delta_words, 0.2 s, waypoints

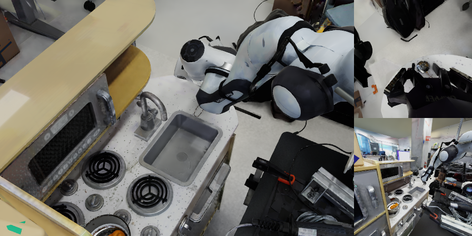R 122 963 915, 24 87 42, 49 26 -83, 56. Camera 983, 0 78 63, 100 0 0

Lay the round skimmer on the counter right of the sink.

R left 2 near 1 tipaway 0 close 1
